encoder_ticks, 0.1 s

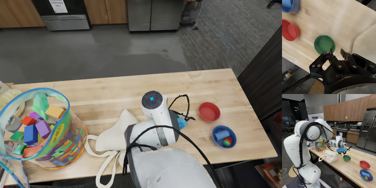R joints -2 -3 -16 -141 -20 145 -18, 474 -181 83, 7 -23 -97, -27 93 -24, 41. Camera 229 -10 826, 51 -14 -85, -27 -96 0
2028,2013,1865,449,1816,3699,1844,41

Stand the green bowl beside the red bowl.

2026,2041,1859,451,1817,3725,1841,40
